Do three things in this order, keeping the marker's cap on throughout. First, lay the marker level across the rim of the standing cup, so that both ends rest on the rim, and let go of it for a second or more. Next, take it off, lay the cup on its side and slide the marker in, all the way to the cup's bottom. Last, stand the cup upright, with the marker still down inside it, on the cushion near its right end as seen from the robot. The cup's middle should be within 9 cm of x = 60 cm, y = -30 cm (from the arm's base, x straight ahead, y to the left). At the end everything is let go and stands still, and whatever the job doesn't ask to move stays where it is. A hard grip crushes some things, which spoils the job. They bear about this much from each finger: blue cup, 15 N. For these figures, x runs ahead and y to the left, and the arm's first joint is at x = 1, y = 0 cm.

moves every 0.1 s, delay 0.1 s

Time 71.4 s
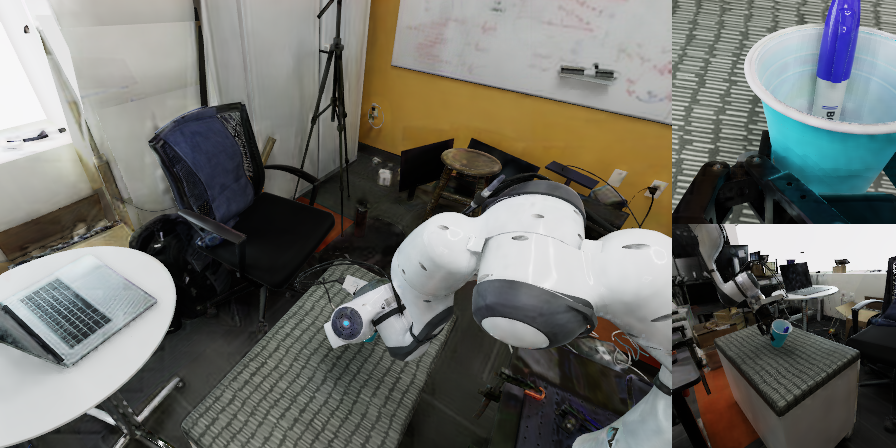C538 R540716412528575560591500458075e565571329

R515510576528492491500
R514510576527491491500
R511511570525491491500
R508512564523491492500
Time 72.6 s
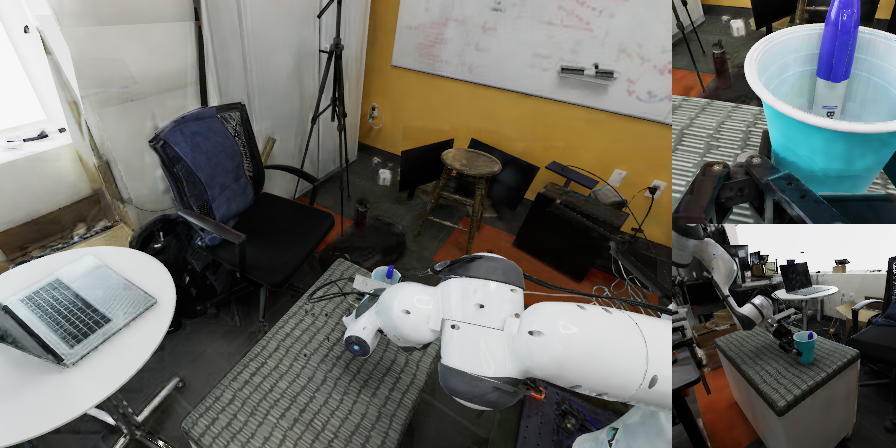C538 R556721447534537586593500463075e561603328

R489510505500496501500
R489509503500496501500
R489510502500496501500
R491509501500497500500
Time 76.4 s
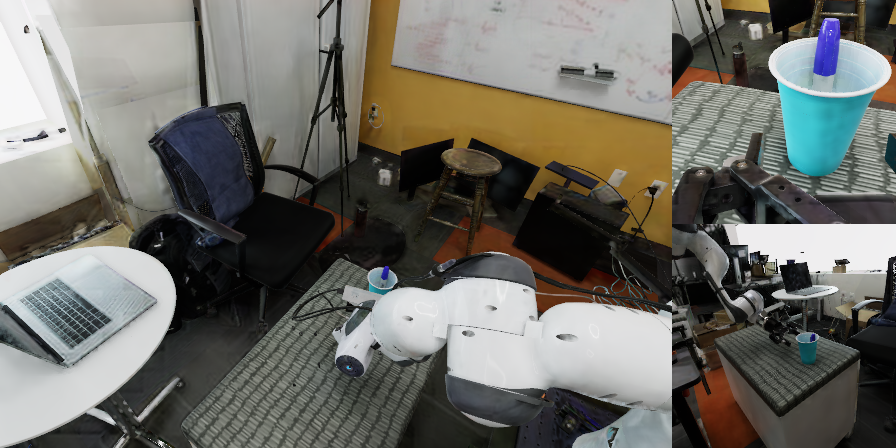C538 R545714433529536589595501469088e558594319

R505492488
R505496493
R504497495
R502498495
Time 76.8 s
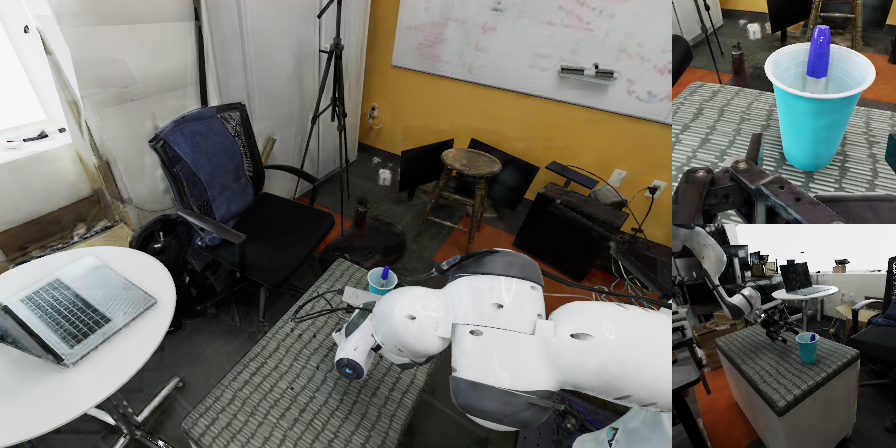C538 R545712430530536588595500468088e558590317

R501498496
R500499497
hold
hold
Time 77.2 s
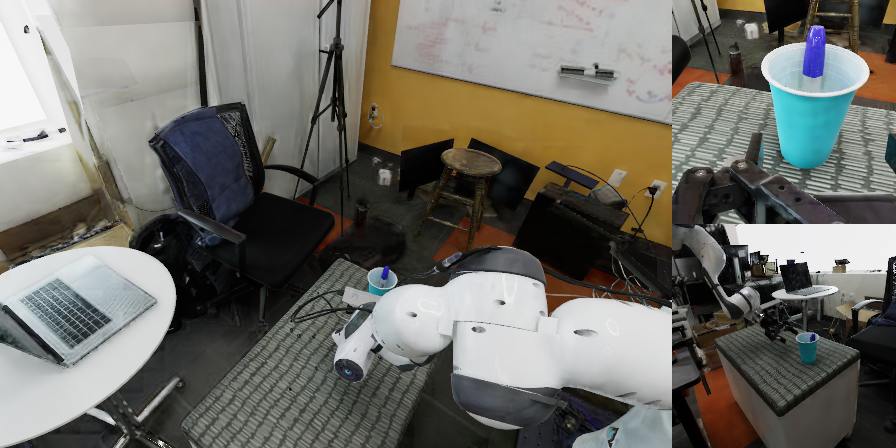C538 R546711429531536588594501467088e558589317

hold
hold
hold
hold
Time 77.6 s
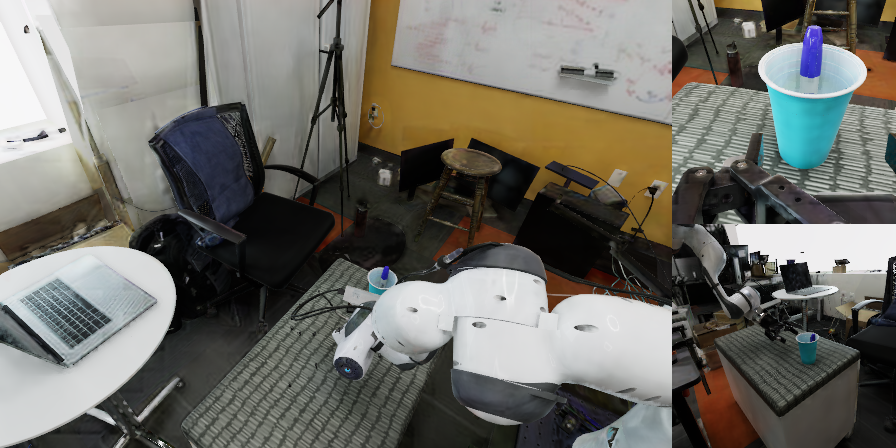C538 R546711429531537588594501466088e558588318

hold
hold
hold
hold
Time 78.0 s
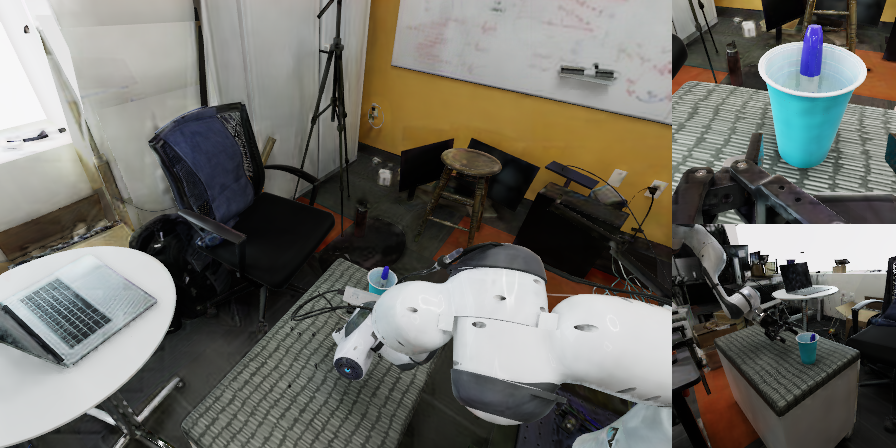C538 R546712429531537588594500466088e558588318

hold
hold
hold
hold
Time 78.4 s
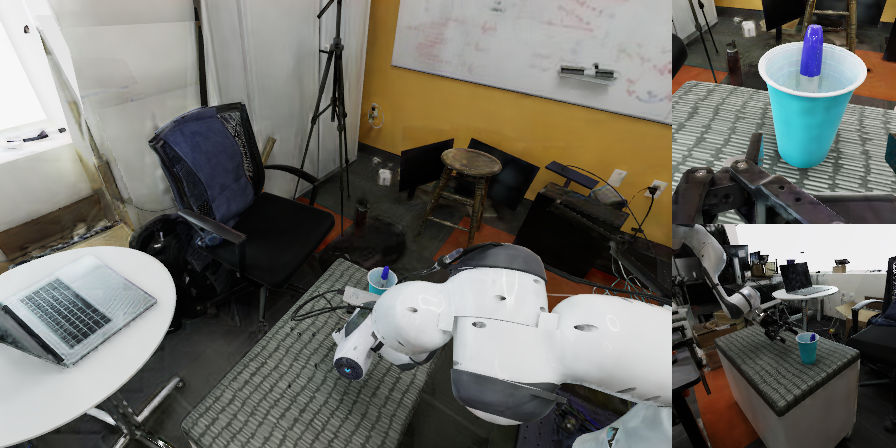C538 R546712429531537588594500466088e558588318

hold
hold
hold
hold
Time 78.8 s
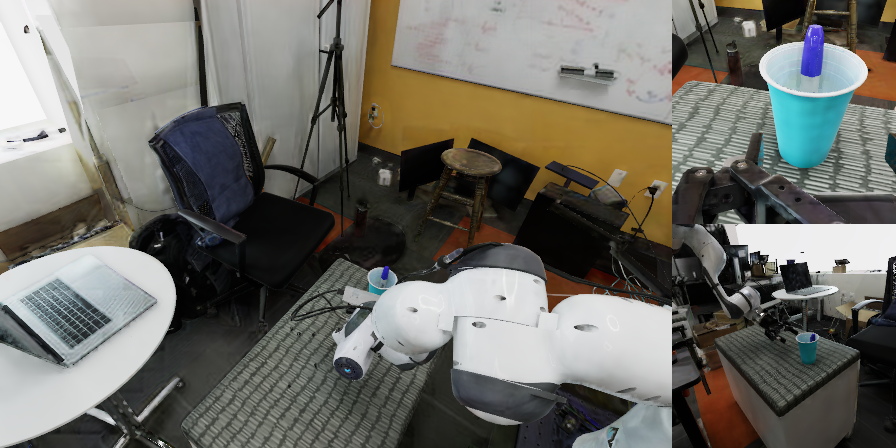C538 R546712429531537588594500466088e558588318

hold
hold
hold
hold
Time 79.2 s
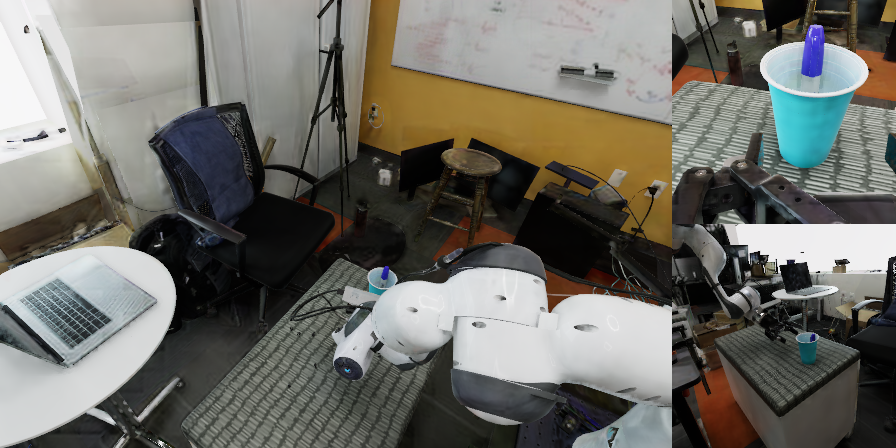C538 R546712429531537588594500466088e558588318

done
